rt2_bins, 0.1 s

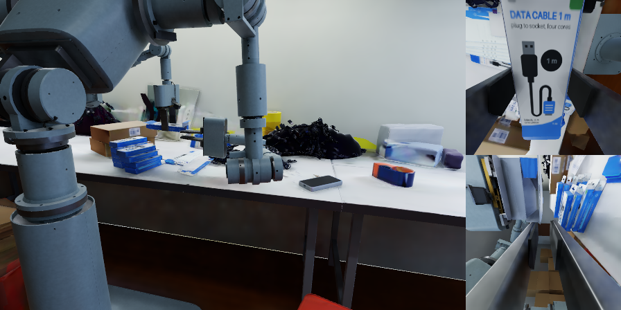R 369 -55 164, -1 100 4, 2 4 -100, 16. L 413 36 185, 1 0 -100, -100 -1 -1, 62. Camera -647 -542 382, 93 26 -26, 27 -96 0

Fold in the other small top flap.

0 131 129 128 128 128 128 208 128 128 128 128 128 127 116
